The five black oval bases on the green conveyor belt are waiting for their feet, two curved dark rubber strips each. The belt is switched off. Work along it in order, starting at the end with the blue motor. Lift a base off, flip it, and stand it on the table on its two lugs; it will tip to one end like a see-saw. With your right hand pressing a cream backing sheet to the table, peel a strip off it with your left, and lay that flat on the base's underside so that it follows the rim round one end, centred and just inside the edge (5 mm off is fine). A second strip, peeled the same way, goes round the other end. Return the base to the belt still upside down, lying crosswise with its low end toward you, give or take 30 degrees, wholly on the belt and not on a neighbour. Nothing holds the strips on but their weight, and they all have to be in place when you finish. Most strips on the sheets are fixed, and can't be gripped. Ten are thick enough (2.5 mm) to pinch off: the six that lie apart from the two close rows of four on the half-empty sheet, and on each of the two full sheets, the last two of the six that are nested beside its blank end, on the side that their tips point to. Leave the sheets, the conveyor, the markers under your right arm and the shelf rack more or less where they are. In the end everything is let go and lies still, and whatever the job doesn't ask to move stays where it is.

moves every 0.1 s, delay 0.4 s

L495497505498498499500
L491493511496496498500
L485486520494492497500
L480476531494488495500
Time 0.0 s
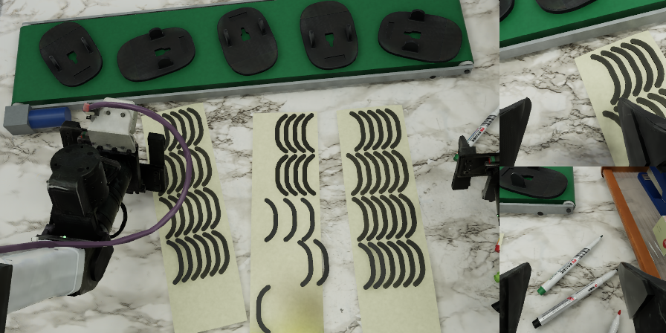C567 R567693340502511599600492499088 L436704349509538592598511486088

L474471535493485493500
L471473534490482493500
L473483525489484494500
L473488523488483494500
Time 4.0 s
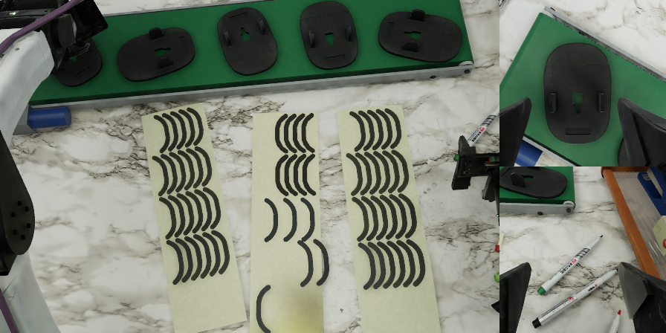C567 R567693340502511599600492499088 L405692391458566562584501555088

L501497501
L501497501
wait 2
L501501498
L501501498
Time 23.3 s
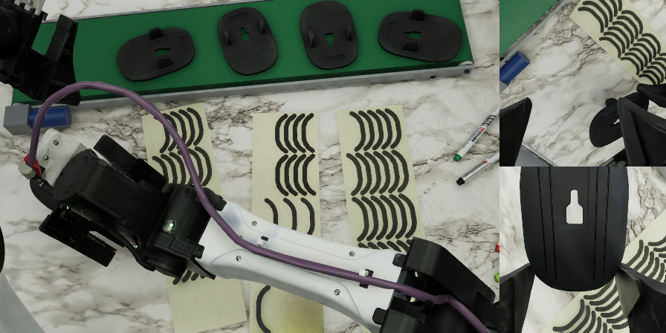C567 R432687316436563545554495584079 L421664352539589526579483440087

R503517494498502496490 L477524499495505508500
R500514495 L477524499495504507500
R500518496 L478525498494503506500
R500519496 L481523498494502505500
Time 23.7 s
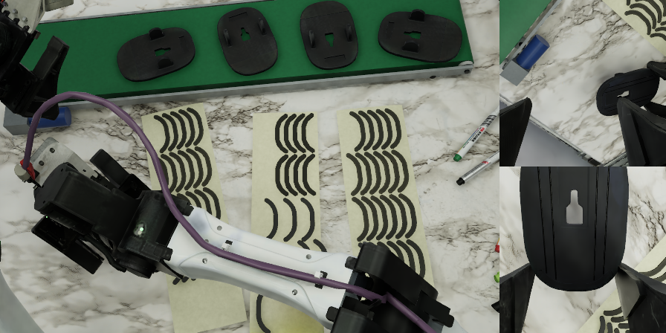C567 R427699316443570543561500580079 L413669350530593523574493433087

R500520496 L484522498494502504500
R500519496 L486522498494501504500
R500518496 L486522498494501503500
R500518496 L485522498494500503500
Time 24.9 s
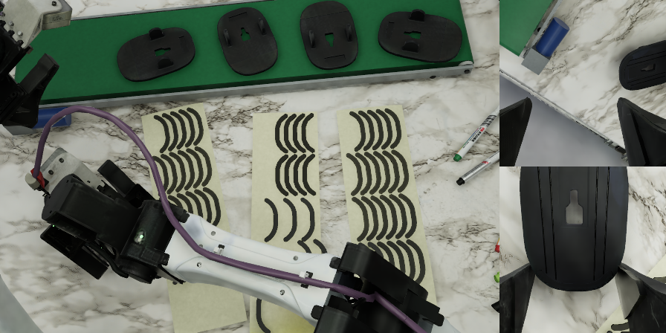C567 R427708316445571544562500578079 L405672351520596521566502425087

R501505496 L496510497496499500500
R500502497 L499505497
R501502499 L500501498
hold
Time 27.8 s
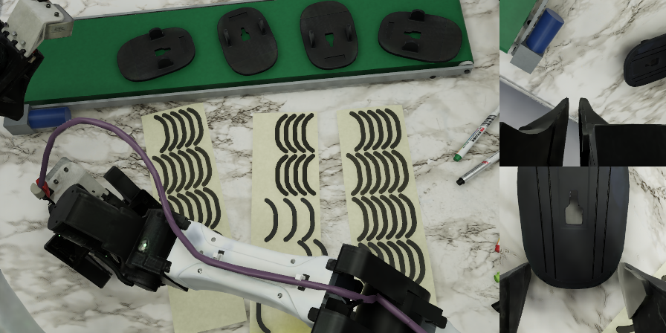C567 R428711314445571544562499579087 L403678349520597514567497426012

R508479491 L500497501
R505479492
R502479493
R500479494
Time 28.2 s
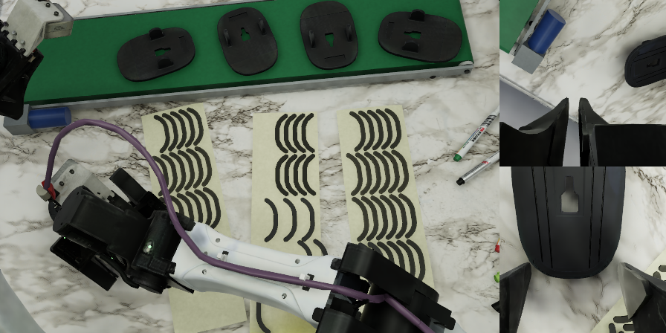C567 R430711313446572543562499579087 L403678350519597515567498426012

R499479494
R499479494
R499479494
R499480494
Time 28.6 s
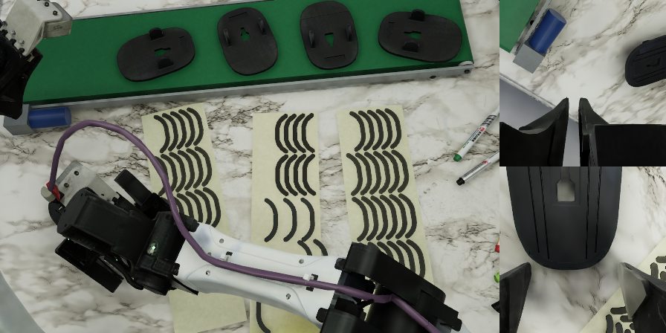C567 R432711312447573543562498578087 L403677350519597515568498426012

R500483496
R501491498
hold
R503507501
R503510500
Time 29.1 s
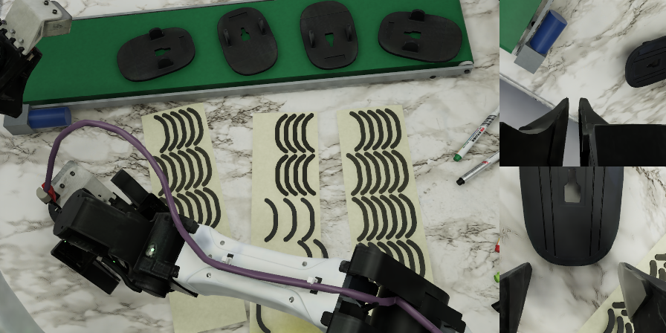C567 R431707311446572543561499579087 L403677350520597516567499426012

R502508501
R501507501
R500506501
R500505501
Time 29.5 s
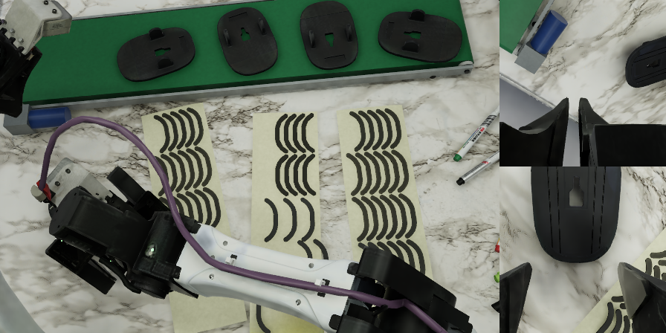C567 R431704311445571544561499579087 L403677350520597516567499426012

R499505501
R500505501
R499504501
R501495500500500500460 L500501499499500500506
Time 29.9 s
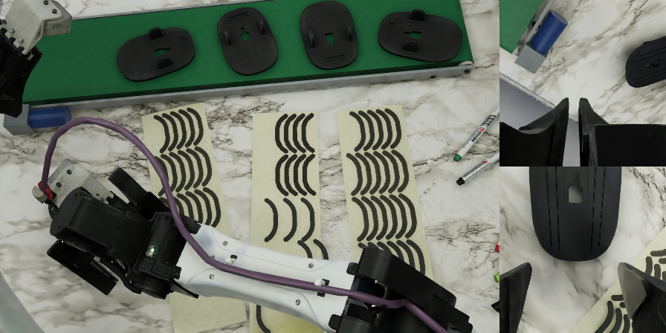C567 R432704311445572543561499579087 L403677350520597516567499426012

R501486499500500500460 L500501499499500500506
R507472503499500501460 L500501499499500500505
R512458506498501502460 L500502499
R509455507499501503460 L500502499
R516450514497501507471 L506503498499498500500
R523449522496502511493 L512504497499497500500
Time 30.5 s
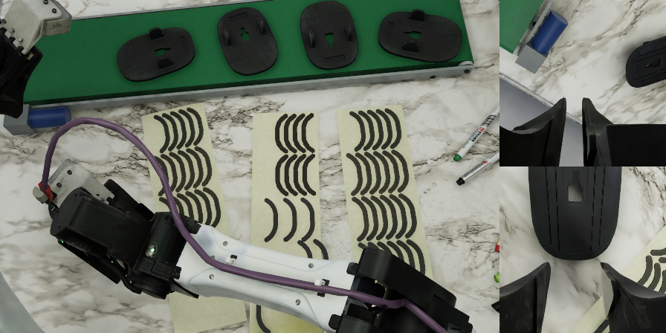C567 R432705310446573543561498579047 L403677350520597516567499426017

R531454526493503512500 L517505496499496500500
R535463530492504512500 L523506494500494501500
R530470530492503513500 L527503494501493501500
R528477526491502513500 L527500495503492502500
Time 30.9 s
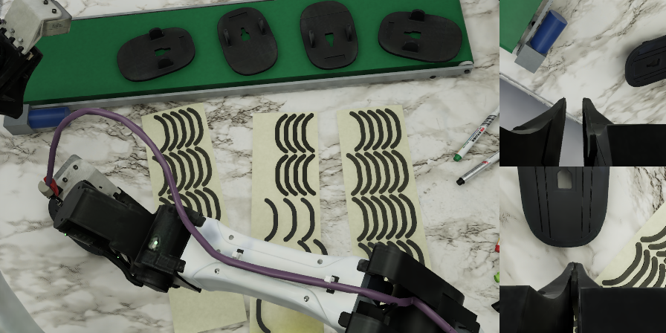C567 R437701311449575541562499579000 L403677350520597516568498426018

R517480515493500512500 L519498498503492503500
R517479515494500512500 L520502497503491503500
R518478517494500513500 L523505496502490503500
R524478521493500514500 L528507493502489503500
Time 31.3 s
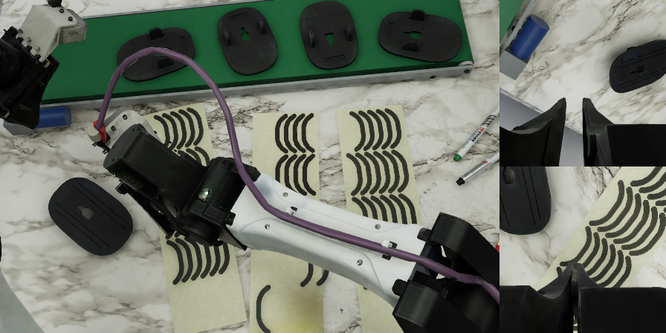C567 R451696321448576540568508573000 L409679347521597513570495429018

R517476519495500513500 L523504496503491504500
R519476523495501513500 L525503497504489504500
R519478521495500513500 L526504496504488504500
R524480520493499513500 L531507493503486503500
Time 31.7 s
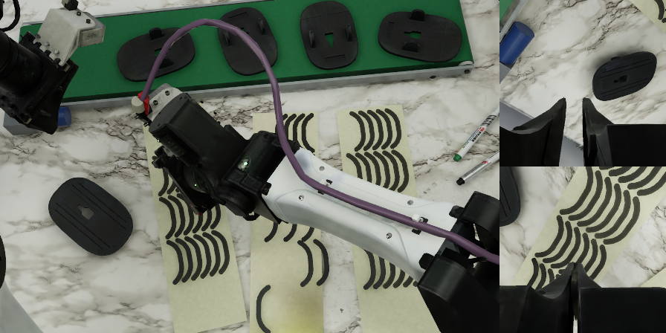C567 R460697327446577535570517569000 L416680345520597514574495433018

R518481514495499511500 L525505495503488503500
R520480519495500511500 L526505496504487503500
R521480519495499511500 L527506496504486503500
R525481520494499512500 L532508493504485503500
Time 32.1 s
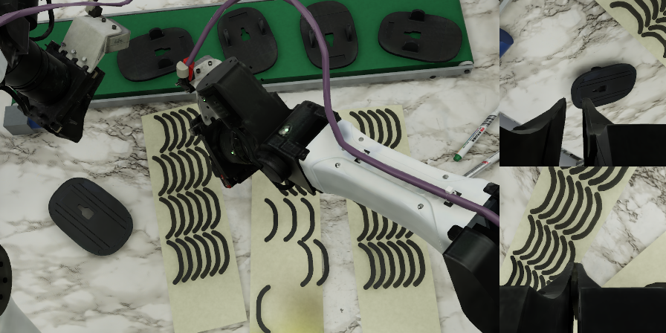C567 R469697334443576532572527564000 L424681342517597515578496438018

R520482514495498511500 L526506496504488503500
R524486516494499510500 L527506496504488502500
R524489515493498509500 L527506496504486502500
R527491517492498510500 L531508493504485502500
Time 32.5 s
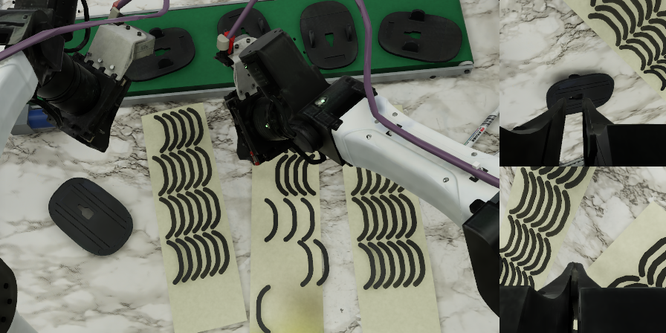C567 R478697341441575529573535559000 L433683339515598516583496445018

R520492512493497508500 L527506495504488502500
R522499515493498508500 L529506495505487502500
R521505516492497507500 L530507496506485502500
R522511518491497508500 L533508493505484503500
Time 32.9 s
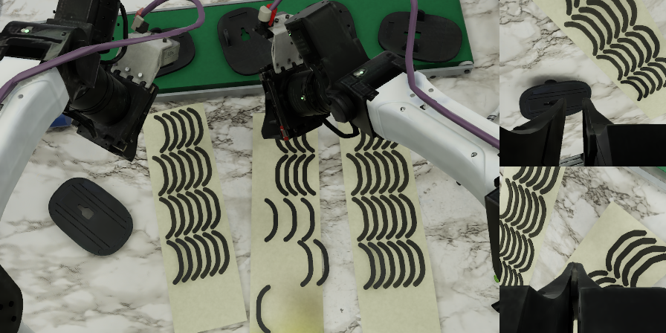C567 R487696349437573528573544552000 L442685336513598517587497452018

R516520513493496506500 L540509491505484502500
R512525508495496506500 L542509492506483502500
R503523502497495505500 L537511493506482502500
R496521499499494505500 L536513493505482502500
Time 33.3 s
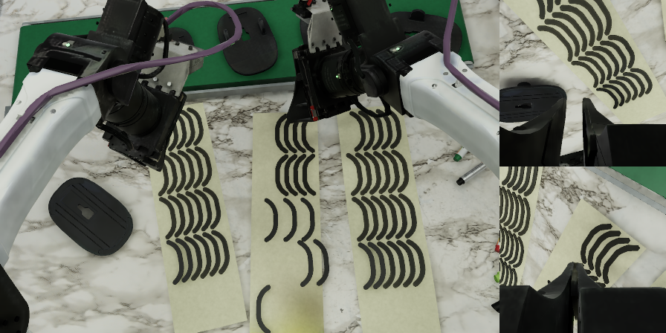C567 R497697355434571525573551546000 L452687332511598518591498459018

R494521497500494505500 L537515493505481501500
R494520496501494504500 L535517494505482502500
R493516496501495504500 L537522494504482502500
R492512498501495504500 L538526494504482502500
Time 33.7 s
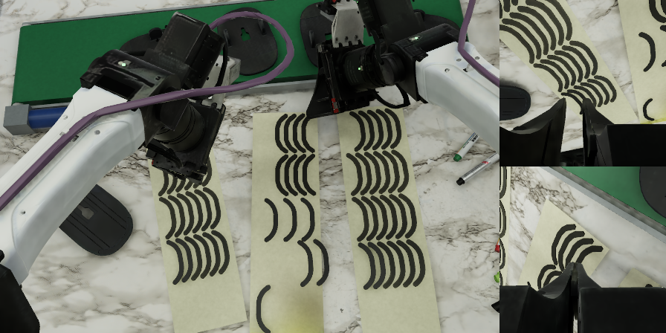C567 R503704359434571523573555541000 L465688327509598520595498468018

R492508499501495504500 L534525496504483502500
R494508498501495504500 L533527498506484501500
R495507497501495504500 L529526501507485501500
R496506497501495504500 L525525503507487500500
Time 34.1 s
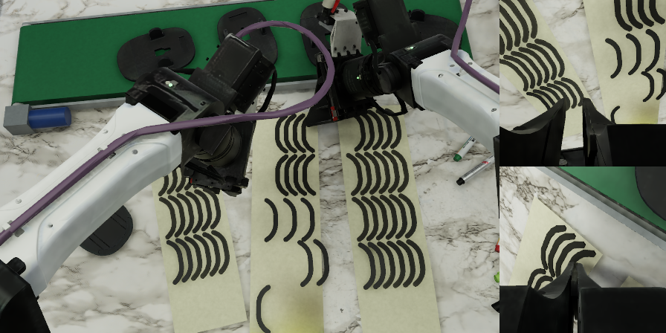C567 R503709358433571522572556541000 L476690323506597523598498479018

R497506496500495504500 L518528504506489501500
R497506495500495503500 L511529504506491501500
R496506495500495503500 L507529505506493502500
R496507494500495503500 L505527505505494502500
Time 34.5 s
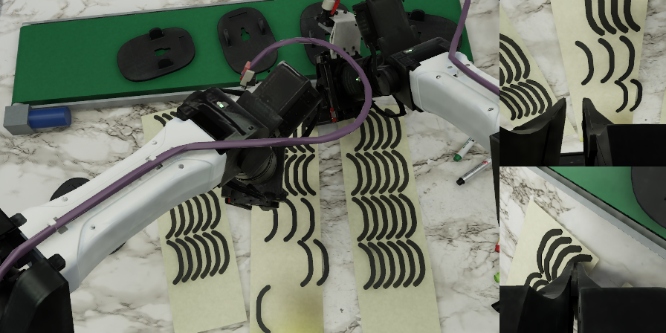C567 R502710359433571522572555542000 L486696320504597524599498489018

R496507495500495503500 L505521505505496502500
R497507495500495503500 L503520505505497502500
R497507495500495503500 L501520504505497502500
R497507495500495503500 L500521503505497502500
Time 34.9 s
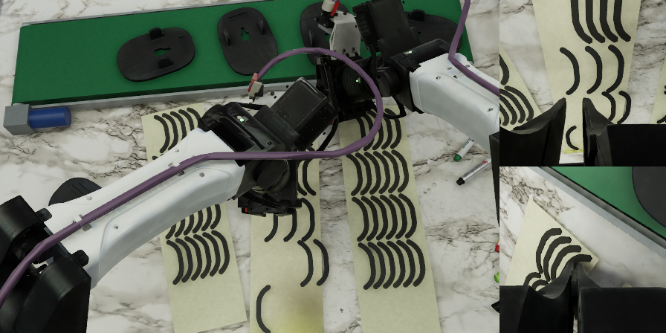C567 R502710358433570522572556542000 L490701320504597526600497495018

R497508494500496503500 L500522503505497502500
R497509493499496503500 L500520504505498502500
R498509493499496502500 L501517504504498502500
R499509493499496501500 L501514504504498503500
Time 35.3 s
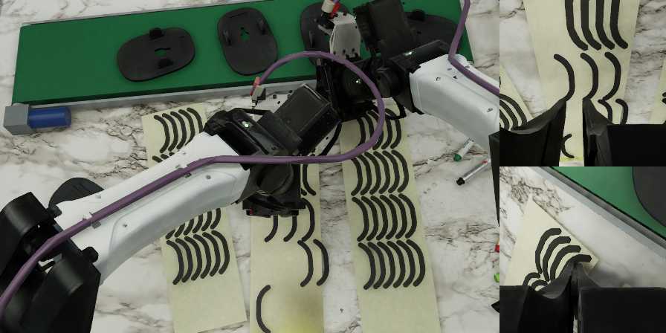C567 R502711358432570522572556542000 L491703320505596527600496496018

R499509493498496501500 L500513503504498503500
R499509493498496501500 L499513503503498503500
R500509493498497501500 L499512503504498503500
R499508493498497501500 L499511502503498503500
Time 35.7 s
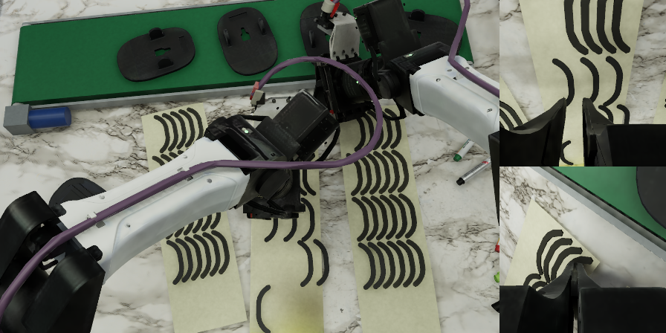C567 R502711359431569522570556543000 L491706320506596528600495497018

R499509494498497501500 L498508501502499503500
R500508494 L499503502
R502508495
R502508496
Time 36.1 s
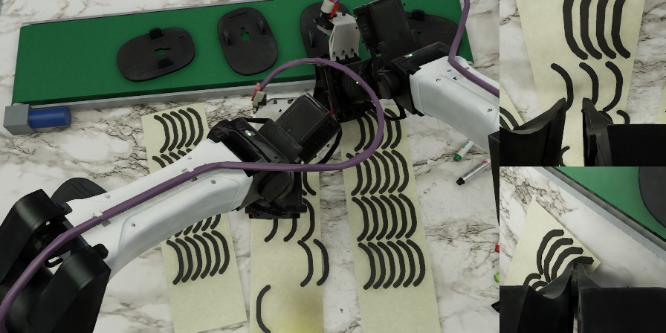C567 R502711358430568522569557544000 L491708321504596529600496497018

R502508496498500498500
R502508496498501498500
R502508496498501498500
R502508496498501498500
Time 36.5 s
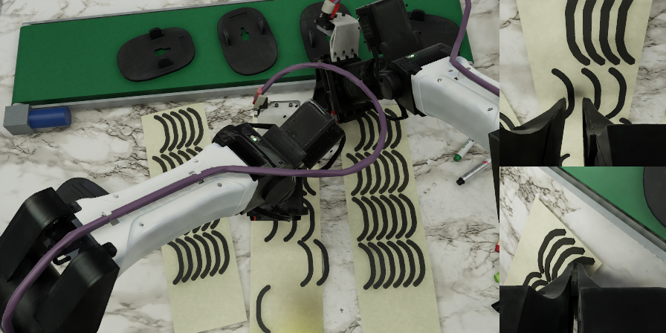C567 R502711358428566521567558546000 L491709321502595531600498498018

R502507497498501497500
R502508497498501497500
R502507497498501497500
R502507496498501497500
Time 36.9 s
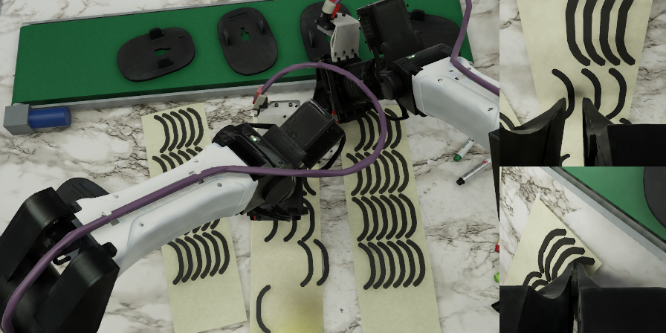C567 R502711358428566521567558546000 L491709321502595531600498498018

R502508496498501497500
R502507497498501497500
R502507497498501497500 L499501499499499500500
R502507496498501497500 L498502499
R502507497498501497500 L497505498498498500500
R502507497498501497500 L497507497498498501500
R502507497498501497500 L497509497497498501500
R502507496498501497500 L496511497497498502500
R502507497498501497500 L496512496497499502500
R502507497498501497500 L496511497497499502500
R502508497498501497500 L497510497497499502500
R502507497498501497500 L497509498497499501500
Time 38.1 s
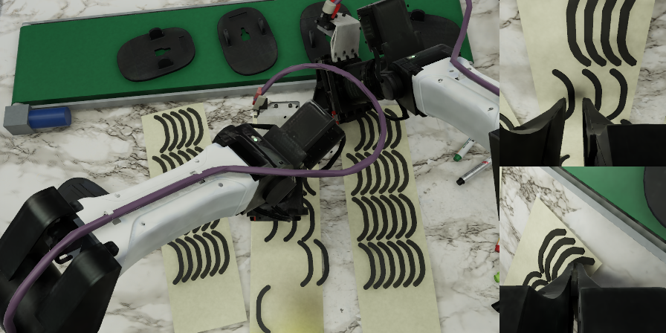C567 R502711358427566521566559547000 L491710321501595531600499499018

R502507497498501497500 L498506498
R502507497498501497500 L498506498
R502508497498501497500 L498506498
R502507497498501497500 L498506498
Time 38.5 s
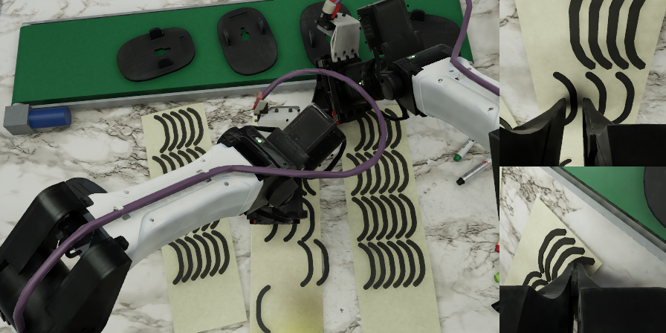C567 R502711358427566521566559547000 L490712320500596529600501499018

R502507497498501497500 L498506498
R502507497498501497500 L498506498
R502507497498501497500 L498506498
R502508497498501497500 L498506498
R502507497498501497500 L498506498
R502507497498501497500 L498506498
R502507497498501497500 L498506498
R502507497498501497500 L498506498
R502507497498501497500 L498506499
R502507497498501497500 L498506498498499501482
R502507497498501497500 L498506498498499501482
R502508497498501497500 L496506498498499502488
R502507497498501497500 L494506498498500503500
R502508497498501497500 L495504498501500506500
R502507497498501497500 L495502497504500509500
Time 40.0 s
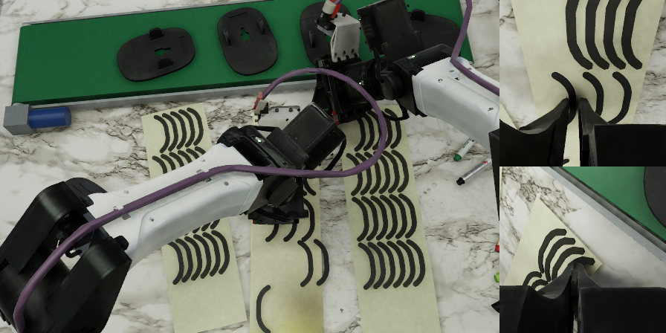C567 R502711358427566521566559547000 L491712320501596529600499499008

R502507496498501497500 L495500497507500511496
R502507497498501497500 L494498498510500514496
R502507497498501497500 L494497499511500514496
R502507497498501497500 L494496499511500514496
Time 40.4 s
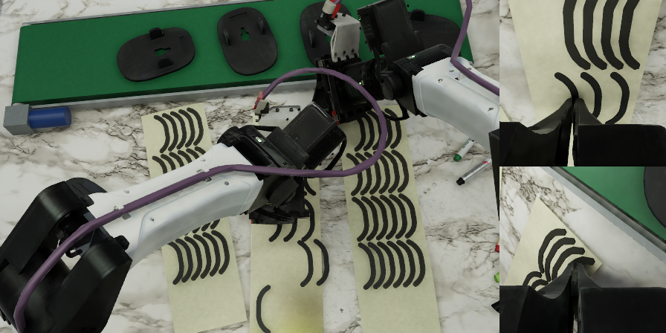C567 R502711358427566521566559547000 L491712320501596528600499499004

R502507497498501497500 L493493499508500511496
R502507497498501497500 L493490499505500508496
R502507497498501497500 L493486499502499506496
R502507497498501497500 L495482500502500504496
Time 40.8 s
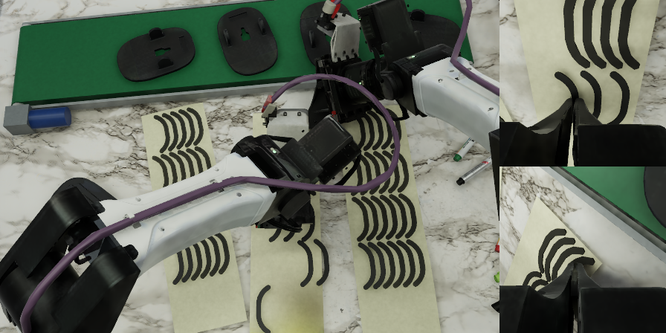C567 R502711358427566521566559547000 L491712320493593537600507499004

R502507497498501497500 L497479501502500503496
R502507497498501497500 L500477504504500501496
R502507497498501497500 L503478505505500500496
R502507497498501497500 L504480506505500500496
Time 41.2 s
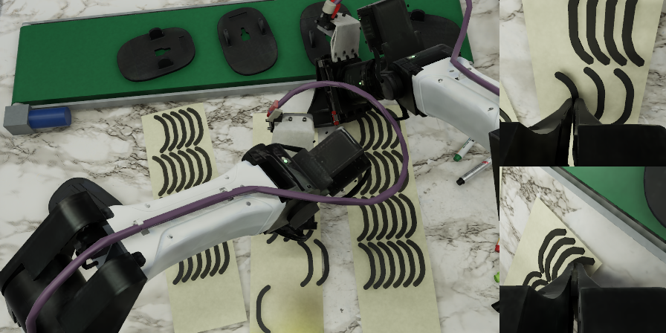C567 R502711358427566521566559547000 L490712319488591539599514499004

R502507497498501497500 L504481506505500499496
R502507497498501497500 L504481507506500499496
R502507497498501497500 L504483507506500499496
R502507497498501497500 L504483506506500499496
